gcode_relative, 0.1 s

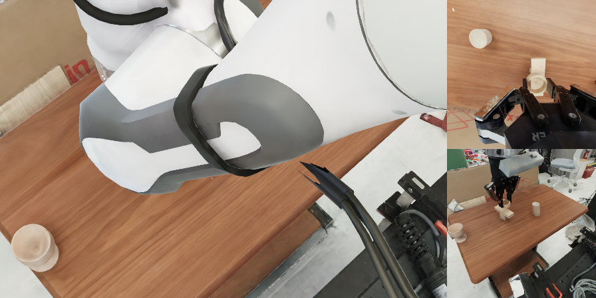R 599 113 80, 3 -1 -100, -23 97 -2, 40. Camera 267 278 826, 31 -26 -91, -64 -77 0

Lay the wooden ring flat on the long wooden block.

G91 G1 X0.0 Y0.6 Z-1.2 A0.0 B0.0 C0.0 S0.4
